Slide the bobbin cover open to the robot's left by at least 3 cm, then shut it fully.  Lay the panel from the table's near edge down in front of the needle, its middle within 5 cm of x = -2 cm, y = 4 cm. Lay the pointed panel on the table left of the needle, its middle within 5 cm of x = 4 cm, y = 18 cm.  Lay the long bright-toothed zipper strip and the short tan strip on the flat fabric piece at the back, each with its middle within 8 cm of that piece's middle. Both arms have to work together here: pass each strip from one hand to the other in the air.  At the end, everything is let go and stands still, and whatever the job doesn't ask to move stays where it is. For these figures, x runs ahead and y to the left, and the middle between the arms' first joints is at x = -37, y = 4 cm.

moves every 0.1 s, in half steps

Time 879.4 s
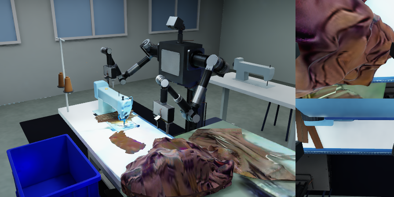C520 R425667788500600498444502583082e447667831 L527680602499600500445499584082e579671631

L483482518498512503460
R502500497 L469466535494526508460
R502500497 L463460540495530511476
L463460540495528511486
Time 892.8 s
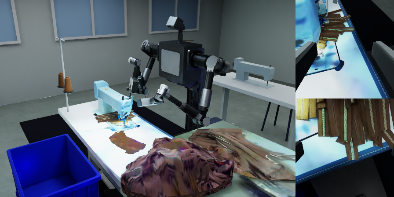C520 R470681734477597496482500598082e498679790 L499663671471546584594500533049e595674625

R481592492499504512500e537540563
R484608494500502514500e545542576
R493610500500500514500e550538580
R505602503499496512500e548532576
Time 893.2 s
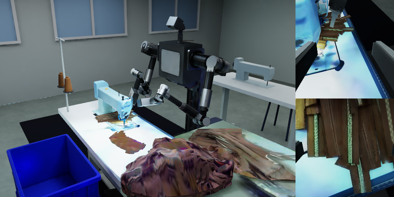C520 R466703732466594494482500598082e506686804 L499663671471546584594500533049e595674625

R510582507499496509500e537522563
R508550506e524512540
R505520503e510504514
R502504501
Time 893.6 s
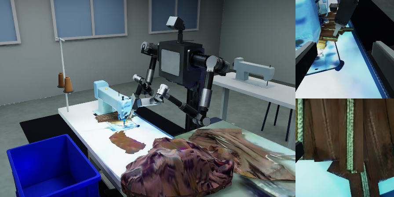C520 R468712733464593494481499598082e511689811 L499663671471546584594500533049e595674625

hold
hold
hold
R500500500499500502460
R500500500499500502460
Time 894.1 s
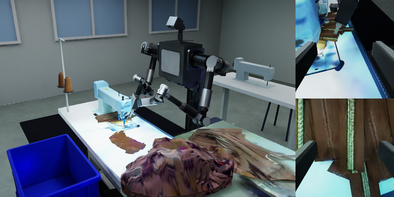C520 R468712733463593493481500598051e511689812 L499663671471546584594500533049e595674625

R502500501500500500480
R500500500500500500490
hold
hold
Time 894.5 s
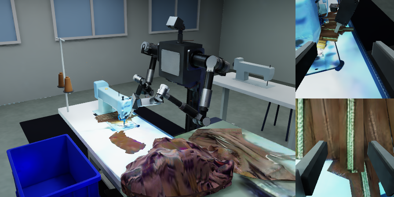C520 R468712733463593493481500598037e511689812 L499663671471546584594500533049e595674625

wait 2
R499502502
R501502503
R501504503
R498504503
R498502503501498503500e482502509
R499504502e480502508
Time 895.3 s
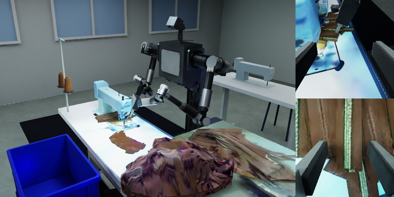C520 R468713734463592493480499598037e510690814 L499663671471546584594500533049e595674625

R497504501
R500504500
hold
R500504500
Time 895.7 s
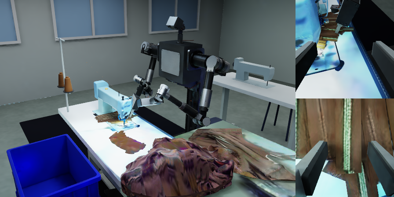C520 R468713734462592493480499598037e509690814 L499663671471546584594500533049e595674625

R499506502
R499506502e485500504
Re484500502
R500500500
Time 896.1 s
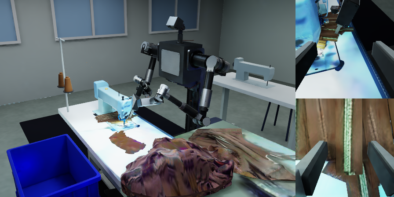C520 R468714734462592493480499598037e507690815 L499663671471546584594500533049e595674625

hold
hold
hold
R498500499500500500481
R498500499500500500481
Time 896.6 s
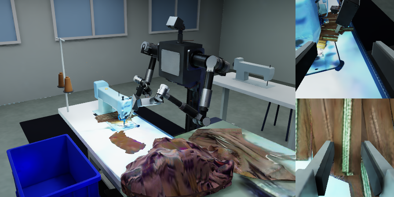C520 R468714734462592493480499598024e507690815 L499663671471546584594500533049e595674625

R500502500500500500493
R502502501500500500494
R500500500500500500494
hold
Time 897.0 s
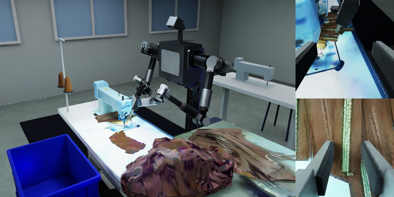C520 R468714734462592493480500598024e507690815 L499663671471546584594500533049e595674625

hold
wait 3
R517476504501500496490
R533452508502500494490
R539438502501500491504
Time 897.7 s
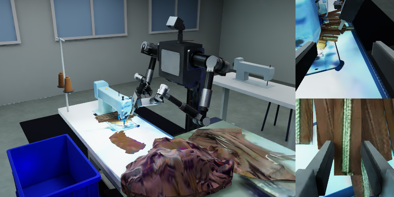C520 R472708736466594495481498598024e507689811 L499663671471546584594500533049e595674625

R540430501501502488500
R536412497501500484500
R535402495501494481500e458466419
R516394484497486493500e434460427
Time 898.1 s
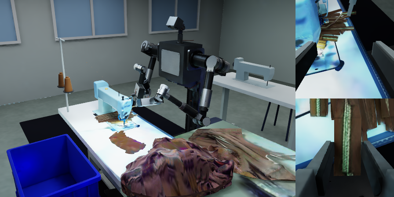C520 R480689736477597496478499597024e503683797 L499663671471546584594500533049e595674625

R495392479497478505500
R485392476495472511500
R490438483494484508500e472472462 Le500500500
R490440483494482508500
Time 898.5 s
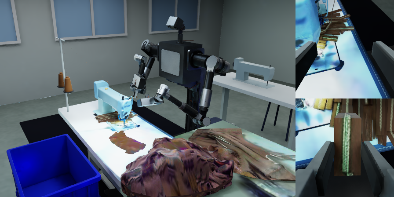C520 R478671732473596489462500593024e492675785 L499663671471546584594500533049e595674625

R492424480495470511500
R490420472491468513500
R501448469492466509500
R508472467490466508500
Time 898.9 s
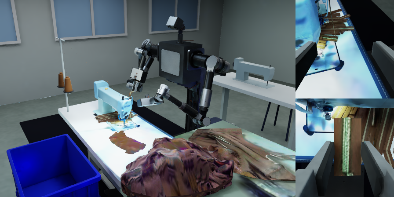C520 R478658726470593477440501580024e485668778 L499663671471546584594500533049e595674625

R510488471489470505500e470496509
R511496476492474504500e466500515
R507498483495480504500
R509500482493478503500
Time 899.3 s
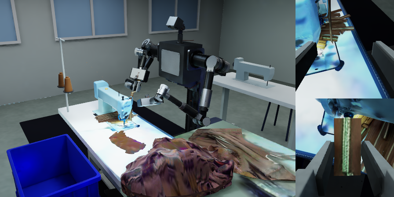C520 R481657721474590465425504566024e481668780 L499663671471546584594500533049e595674625

R513502477492474504500
R509502482495480504500e473502515
R511502481493478503500e466498518
R510500478492474504500
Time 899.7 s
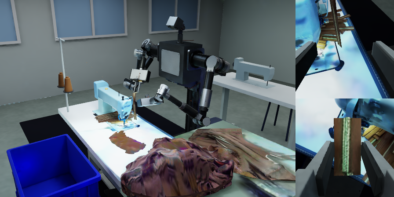C520 R483657716479587456414505551024e478669784 L499663671471546584594500533049e595674625

R509502482495480504500
R511502481493480503500
R513502477493474503500e477502520
R509502482496478502500e473498518
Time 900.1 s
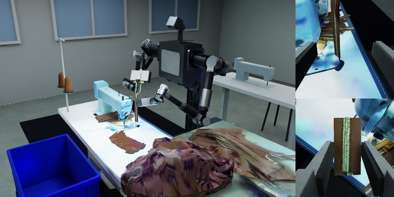C520 R486657711486585448406505534024e475671788 L499663671471546584594500533049e595674625

R507502483495480504500
R512502479492474504500
R509502482493478503500
R509502482493480503500
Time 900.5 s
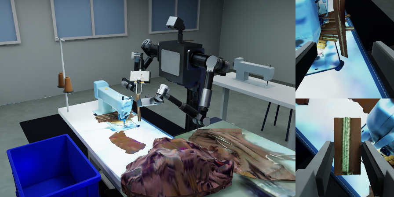C520 R488657706493581442402504517024e472671791 L499663671471546584594500533049e595674625

R513502477493476503500
R511502481496480502500e484500513
R511502481493478503500e483500515
R510500478492474504500
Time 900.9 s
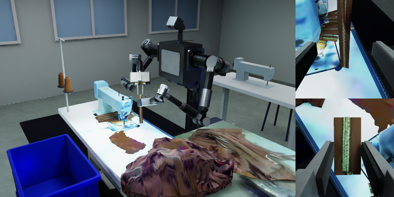C520 R491657701503578437400502498024e470672794 L499663671471546584594500533049e595674625

R509500482493480503500
R505496482494484501500
R505494482494486501500
R502492482493488500500
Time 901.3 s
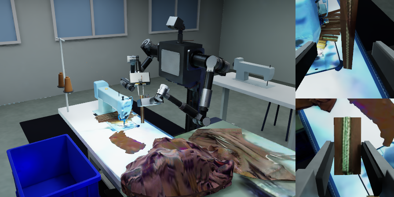C520 R493656697510575434401501486024e468672795 L499663671471546584594500533049e595674625

R503492485496488499500
R502494487496490499500
R499494490496492499500
R499480473491484499500
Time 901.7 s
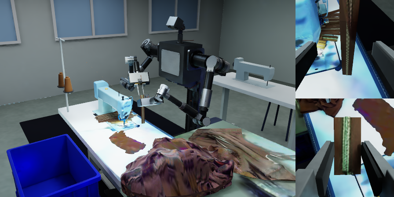C520 R493654694516572432403500477024e467671796 L499663671471546584594500533049e595674625

R498464453483474496500
R497480472491484496500
R499498494
hold
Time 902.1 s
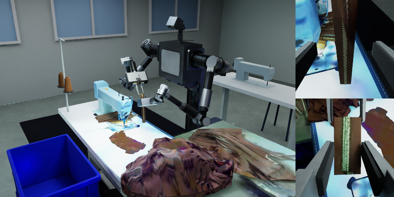C520 R493650689524567430405501468024e466670795 L499663671471546584594500533049e595674625

hold
hold
hold
hold
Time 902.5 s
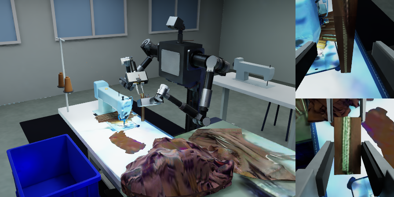C520 R493650689524567430405501468024e466670795 L499663671471546584594500533049e595674625

hold
hold
hold
hold
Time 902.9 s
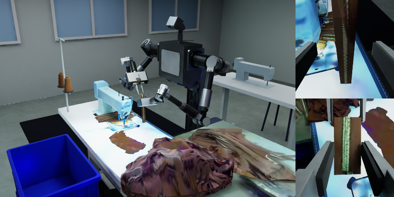C520 R493650689524567430405501468024e466670795 L499663671471546584594500533049e595674625

hold
hold
L492480523
L486462546
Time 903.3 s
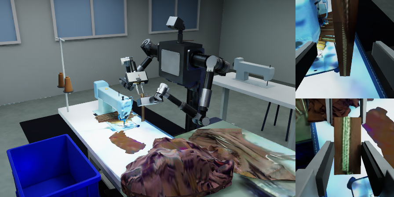C520 R493650689524567430405501468024e466670795 L498661674471547584594499533049e593674626

L483456554501502503500
L483456554
L492474530499502502468
L497494508499502502468
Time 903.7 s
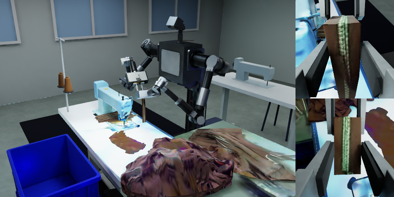C520 R493650689525567430405501467024e466670795 L495654683471546584595500532026e587673628

L500500500500500500491
L500500500500500500493
L500500500500500500493
L500500500500500500493
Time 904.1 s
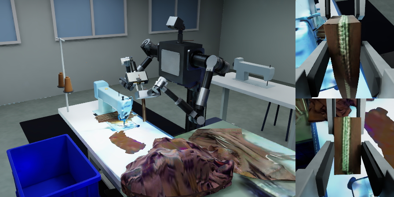C520 R493650689525567430405501467024e466670795 L495654683472546584595500532025e587673628

hold
hold
hold
hold
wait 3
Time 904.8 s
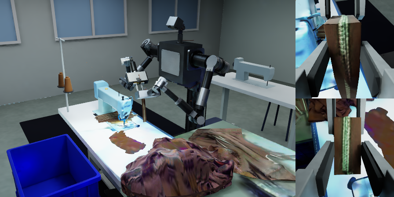C520 R493650689525567430405501467024e466670795 L495654683472546584595500532025e587673628

R500498500500500500520
R500500500500500500520
R500500500500500500506
hold
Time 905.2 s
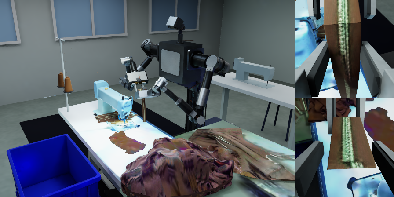C520 R493650689524567430405501467044e466670795 L495654683472546584595500532025e587673628

hold
hold
R494470527
R488440554
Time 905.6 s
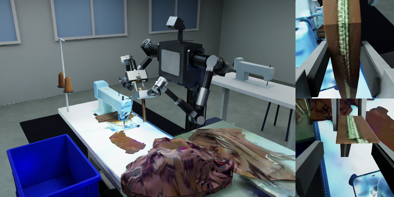C520 R492646693525568431406501467044e465669794 L495654683472546584595500532025e587673628

R516432552
R549436542
R534462521
R508490503
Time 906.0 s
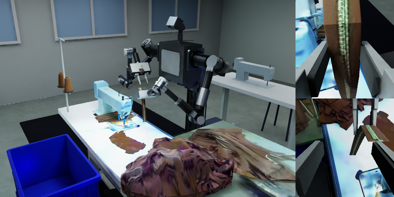C520 R498636700525567430405501467044e463665789 L495654683472546584595500532025e587673628

hold
hold
L493508486494498498490e493494496
L475532444480492491490e478480485
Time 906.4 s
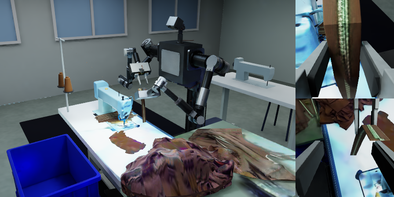C520 R498636700525567430405501467044e463665789 L494657680471551581594500533025e585671626

L454556392461484483490e460462470
L448560344448478477490e445444460
L456546307442474471490e438430456
L473522286441468465490e435420456
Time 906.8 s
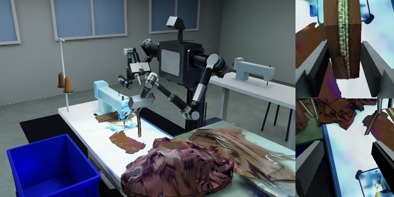C520 R498636700525567430405501467044e463665789 L485669643474584548586498550025e575660619

L495494292444466465490e443418459
L511472319454468469490e453424466
L518462363465472477490e466438475
L514470422480484487490e480462487
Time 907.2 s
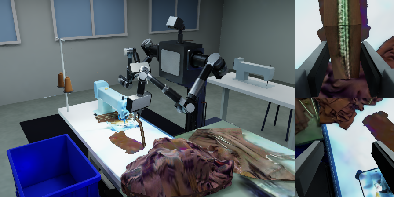C520 R498636700525567430405501467044e463665789 L487665609487598515573499568025e566646613

L505488472493496496490e492486494
L501498496
hold
hold
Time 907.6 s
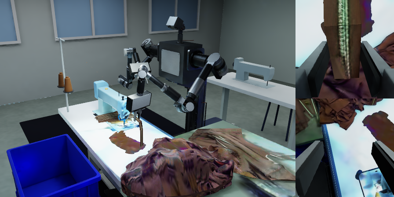C520 R498636700525567430405501467044e463665789 L488664606488598513572500569025e565644612

hold
hold
hold
hold
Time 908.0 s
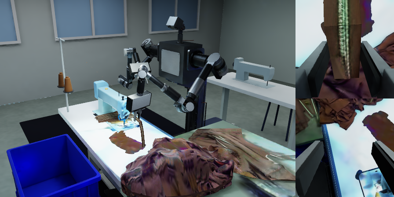C520 R498636700525567430405501467044e463665789 L488664606488598513572500569025e564645613

L487512505500498500490e492502509
L454548522501494498490e474512535
L423592547502492494490e453522567
L406626572498494492490e442526594
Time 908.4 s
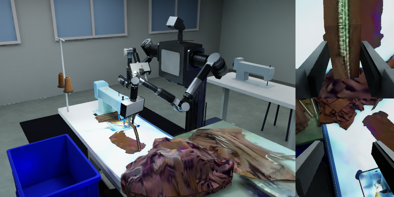C520 R498636700525567430405501467044e463665789 L475678612489599512568499573025e558648622

L405644595495498489490e438526610
L416644607492504490490e444520616
L435626611489508491490e452514610
L457596596491510492490e466506590
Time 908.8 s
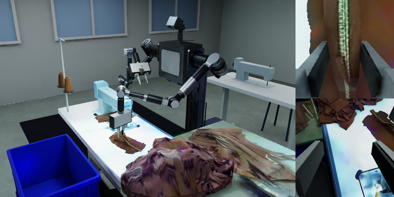C520 R498636700525567430405501467044e463665789 L459707633496600505570499571025e548652644

L476556561495508497490e479502556
L492520526e493502522
L500502507
L500500500
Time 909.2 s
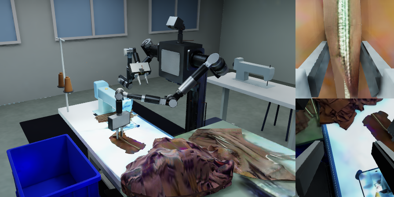C520 R498636700525567430405501467044e463665789 L457712639497600504572499569025e545652650

hold
hold
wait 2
L500500500498500499531
L500500500498500499531
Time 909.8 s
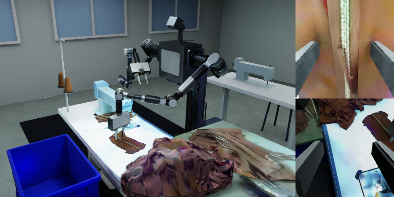C520 R498636700525567430405501467044e463665789 L457712639498600503572499569050e545652650

L500500500500500500509
hold
hold
hold
L514480507511506505500
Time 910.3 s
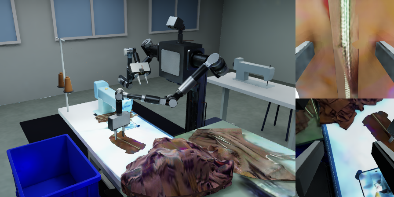C520 R498636700525567430405501467044e463665789 L458711639497600505573499568055e546653650

L529460515522510510500
L526468508520510509500
L524486507517510507500e532518459
L523488506516508508500e536518454
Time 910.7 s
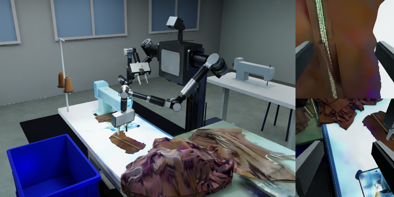C520 R498636700525567430405501467044e463665789 L463704642491597521578494562055e552657645

L522492500511506505500
L521492505513506506500
L522490507516508508500
L523490508517508507500e528512473
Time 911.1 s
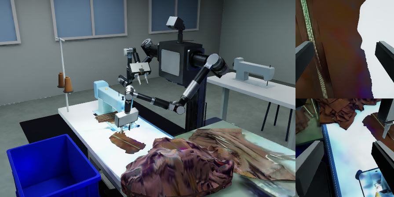C520 R498636700525567430405501467044e463665789 L467702644488594532582492556055e557661642

L517490507514506504500e525506471
L519492501511506505500
L523490506514508507500
L524488507517508507500
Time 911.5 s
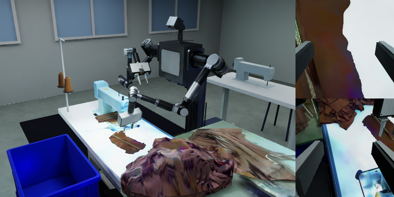C520 R498636700525567430405501467044e463665789 L472699646485589543586490550055e562663638

L520490506514506504500
L517492507513506506500
L520488509516510508500e522510486
L524488507517510507500e523508484
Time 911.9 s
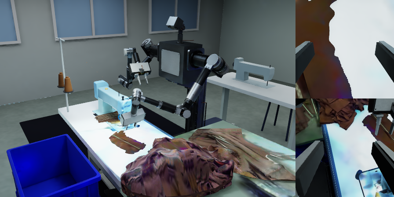C520 R498636700525567430405501467044e463665789 L476697648484582555590489543055e566665636

L519492503511506505500
L518492505513506506500
L523488508517508507500
L523488508517508507500
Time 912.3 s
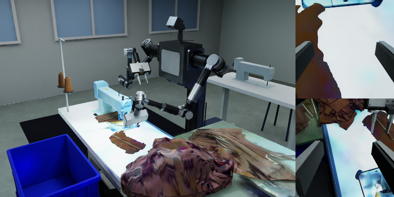C520 R498636700525567430405501467044e463665789 L481694649484575565593489536055e569667636

L517490507513506506500
L518490505513506506500
L522488507517508507500
L523488506517508507500
